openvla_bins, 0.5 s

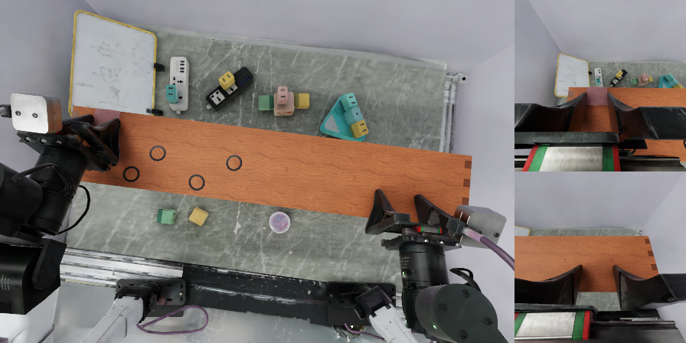R 241 43 466, 10 -91 41, 99 11 0, 66. L -267 -85 469, 11 -90 43, 99 12 -2, 44. Camera 853, 1 -7 -100

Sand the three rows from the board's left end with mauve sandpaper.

128 128 128 128 128 128 184 161 131 124 131 124 129 79
